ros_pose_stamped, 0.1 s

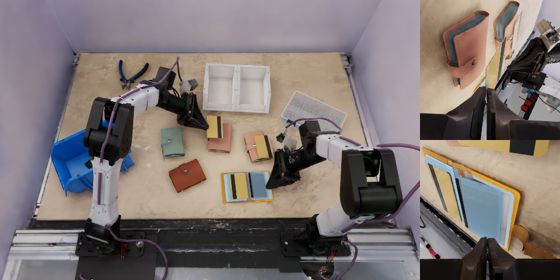R 181 -183 35, -5 66 -75, 3 -75 -66, 0. L 378 27 73, -8 -86 -50, -1 -50 87, 1. Camera -162 10 959, 48 0 -88, 0 -100 0
right_pose: {position: {x: 0.1810, y: -0.1829, z: 0.0346}, orientation: {x: -0.935, y: -0.025, z: 0.016, w: 0.353}}
right_gripper: {position: 0.0000}
left_pose: {position: {x: 0.3780, y: 0.0269, z: 0.0733}, orientation: {x: 0.865, y: -0.022, z: -0.031, w: 0.500}}
left_gripper: {position: 0.0014}

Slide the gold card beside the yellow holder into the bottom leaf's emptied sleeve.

right_pose: {position: {x: 0.1810, y: -0.1828, z: 0.0346}, orientation: {x: -0.935, y: -0.025, z: 0.016, w: 0.353}}
left_pose: {position: {x: 0.3813, y: 0.0287, z: 0.0739}, orientation: {x: 0.865, y: -0.019, z: -0.028, w: 0.501}}
left_gripper: {position: 0.0000}
